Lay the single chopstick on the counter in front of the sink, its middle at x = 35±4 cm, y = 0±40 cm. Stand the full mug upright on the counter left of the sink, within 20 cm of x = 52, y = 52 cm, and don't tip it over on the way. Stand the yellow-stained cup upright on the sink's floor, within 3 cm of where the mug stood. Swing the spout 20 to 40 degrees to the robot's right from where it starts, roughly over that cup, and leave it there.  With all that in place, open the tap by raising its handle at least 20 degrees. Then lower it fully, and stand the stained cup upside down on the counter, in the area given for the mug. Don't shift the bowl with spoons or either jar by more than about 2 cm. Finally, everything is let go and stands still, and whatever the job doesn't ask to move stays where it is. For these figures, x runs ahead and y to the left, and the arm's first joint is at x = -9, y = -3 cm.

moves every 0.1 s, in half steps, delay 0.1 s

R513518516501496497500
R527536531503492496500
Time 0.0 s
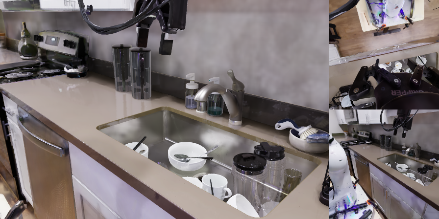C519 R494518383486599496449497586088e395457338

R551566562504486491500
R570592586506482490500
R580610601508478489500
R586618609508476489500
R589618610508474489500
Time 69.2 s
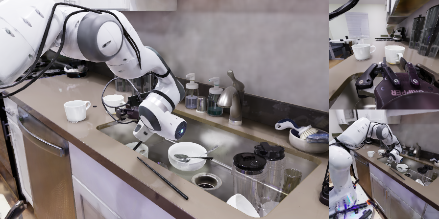C519 R455595531432502573573499568050e453510411

R521510507
R512504505
R503500505
R497496504
R495496503
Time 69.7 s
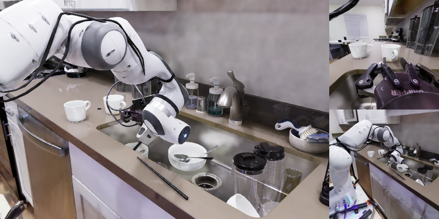C519 R459597532433499574574499567050e455514411

R496498500
R496500497
R498500496
R498500496
R498500496
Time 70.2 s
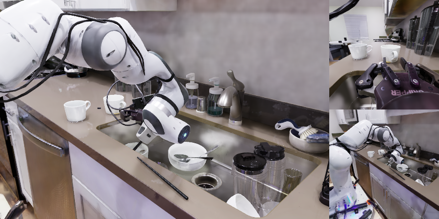C519 R459596532433499574574500567050e454514411

R498500496
R498500496
R495500516499492498500
R494500537499482498500
R485502546499474498500
R478508549499468498500
R475518539502472499500
R479524530502478499500
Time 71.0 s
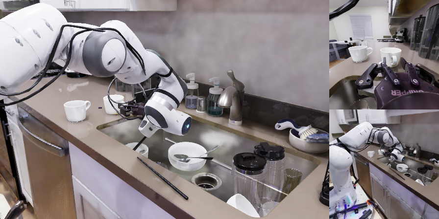C519 R456593538426500567567501574050e454519414

R487524518502486499500
R492520511502490499500
R498516505502494499500
R503512501
R502510499502496499460
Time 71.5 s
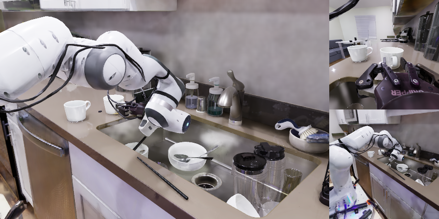C519 R453595542422500563563501578050e453527416

R501510497502496499460
R501510497502496499460
R501510497500496500462
R504508498500496500472
R502504499500498500481
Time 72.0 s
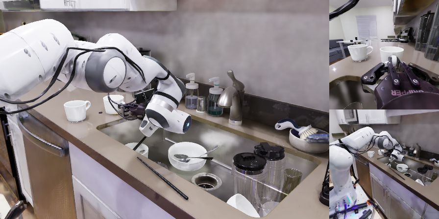C519 R453596542422500562562500578018e453528416

R502504499500500500483
R502504499500500500483
R502504499499500498483
hold
hold
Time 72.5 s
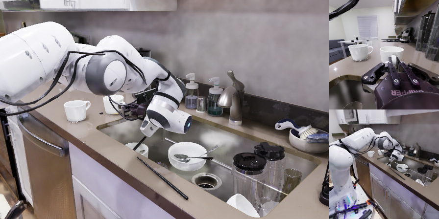C519 R453596542421499561561500579017e453529416

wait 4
R502478499506502495490
R502454499514502488490
R502432499533502472490
R502412499551504459490
R497416499571504445490
R494428496586504435490
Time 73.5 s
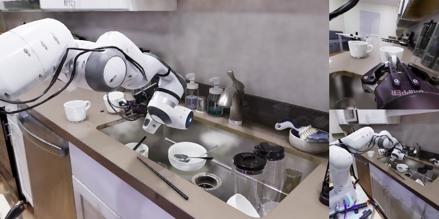C519 R454591542421502561558473577017e453526416

R490446494594504428490
R488456495597504427490
R488460495599504426490
R489458496601504425490
R490454498604504426490
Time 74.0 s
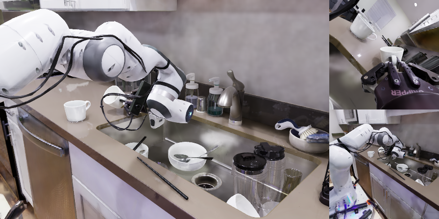C519 R455589542422504562529414542017e452521415

R490452498604506426490
R491456500603504424490
R491462500603504424490
R489466501604504421490
R489470501604504421490
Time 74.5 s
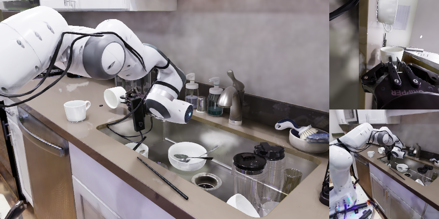C519 R455589541423504563481403483017e453520414

R490470503604504421490
R490470503602504422490
R492470502599504426490
R493470504594504428490
R493472504583504438490
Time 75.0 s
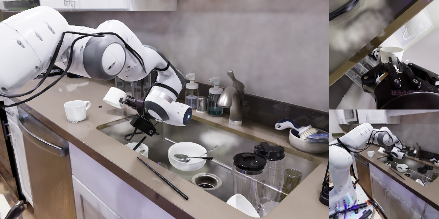C519 R455591541424504565443449436017e453520414

R491474504575504445490
R491490504562504458490
R492508506551504468490
R493516508538504479490
R494520510531504487490
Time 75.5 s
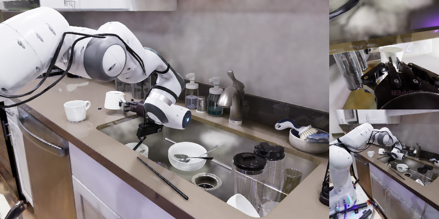C519 R454595540424505565435490425017e454521414

R496512513523504493490
R499502516519504497490
R502496517513504500490
R501498515512504501490
R501496515510504502490
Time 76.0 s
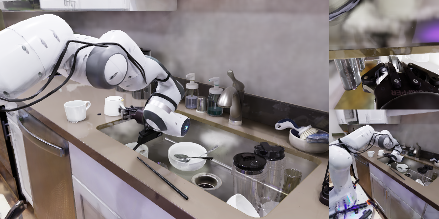C519 R453600540425503566434497425017e454525415

R500496513510504502490
R499496512508504503490
R499496512507504501490
R498496510507504501490
R498496510507504501490
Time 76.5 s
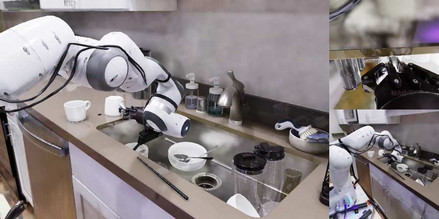C519 R454600540425503566434498425017e454526415

R498496510507504501490
R500496509507504501490
R499496507
R500496504
R501496502
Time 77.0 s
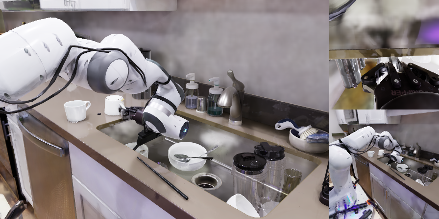C519 R453600541426500567433500426017e455527415

R501496502
R501496502
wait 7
R500496500498500501533
R499496498498500501533
R501496497498500501533
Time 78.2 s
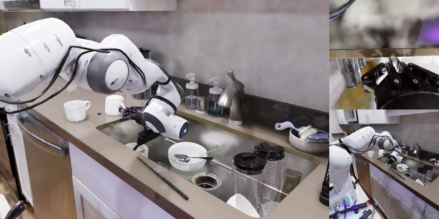C519 R454599542426500567433500426026e455527415

R501498497498500501524
R513480485498500501540
R525460474498500501540
R534428465498498501535
R534402456498498501526
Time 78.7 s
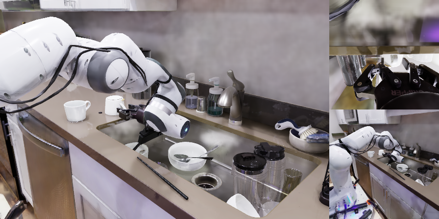C519 R456597541427500568432501427066e455525414

R526384453496496502517
R514380453496494502508
R502398454494494501500
R494420456494494501500
R488448459494494501500
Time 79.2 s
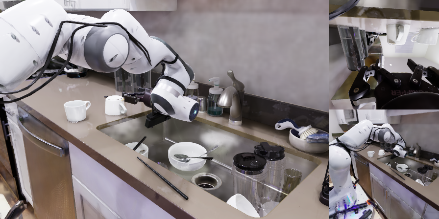C519 R463577539428498569431502428088e456513409

R487470462494494501500
R487488466494494501500
R487498470495494503500
R488502472495494503500
R489502474495494503500
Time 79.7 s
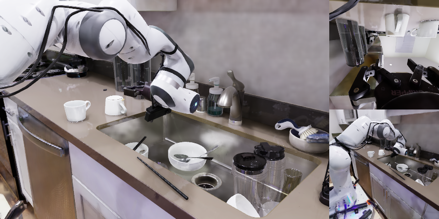C519 R463572537428499569431502428088e455507407

R490500476496494502500
R491498478496494500500
R492496479496494500500
R495496485
R496498491
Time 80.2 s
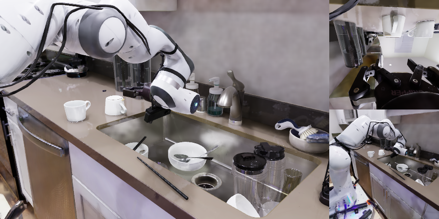C519 R462572534426500568432500426088e455506407

hold
hold
hold
R502502504
R502502504
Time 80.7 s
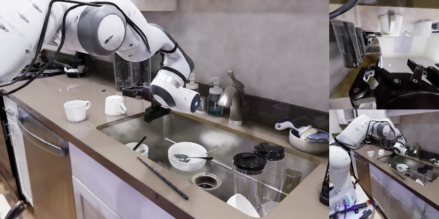C519 R462571534426501567433500426088e455505406

R502502504
R502502504
R502502504
R502502504
R502502504
R502502504
R502502504
R502502504
R502502504
hold
hold
R499502503
R499502503
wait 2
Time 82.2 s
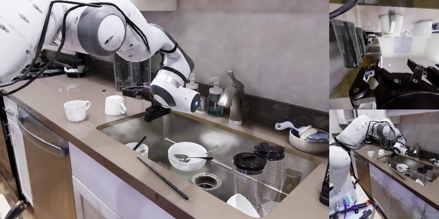C519 R462572534426501567433500426088e455505406

done
